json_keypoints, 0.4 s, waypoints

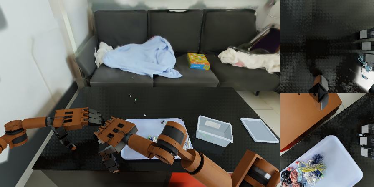R 383 106 76, -35 -31 -89, -94 11 33, 114, tips -130 -32 146, -225 -161 110, -201 -193 108, -174 -219 94. L 515 327 16, -17 21 -96, 87 -42 -25, 115, tips -131 42 141, -208 167 92, -184 200 96, -153 224 94. Base. Camera 86 0 668, 79 -1 -61, -1 -100 0
{"right": {"points": [424.2, 142.2, 182.2, 445.6, 98.3, 53.7, 319.8, 112.8, 97.8], "thumb": [-130.2, -31.9, 146.0], "index": [-225.3, -161.1, 109.6], "middle": [-201.3, -192.8, 107.8], "ring": [-174.2, -219.0, 94.4]}, "left": {"points": [536.0, 301.9, 131.3, 573.8, 299.0, -0.9, 456.4, 355.3, 32.7], "thumb": [-131.4, 42.1, 141.0], "index": [-207.9, 167.2, 92.1], "middle": [-184.3, 200.1, 96.4], "ring": [-152.6, 223.8, 94.2]}, "base": [0.0, 0.0, 0.000]}

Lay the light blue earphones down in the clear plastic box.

{"right": {"points": [428.7, 150.8, 212.5, 451.3, 108.1, 83.8, 325.2, 121.6, 126.9], "thumb": [-130.3, -32.4, 145.8], "index": [-225.5, -161.2, 109.4], "ring": [-174.8, -219.4, 93.9]}, "left": {"points": [536.4, 301.2, 128.9, 572.4, 300.3, -3.7, 456.0, 355.5, 31.7], "thumb": [-131.3, 42.6, 140.8], "index": [-207.7, 167.1, 92.3], "middle": [-184.4, 200.4, 97.0], "ring": [-152.8, 224.0, 94.8]}}
